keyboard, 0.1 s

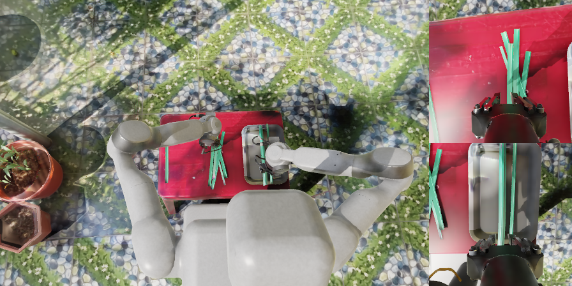R 222 1345 277, 0 100 -1, 100 0 6, 28. L -36 1394 401, 0 100 0, 100 0 -6, 23. Camera 1433, -1 96 29, 100 1 0

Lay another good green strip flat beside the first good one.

R> x1 L> d4 s2
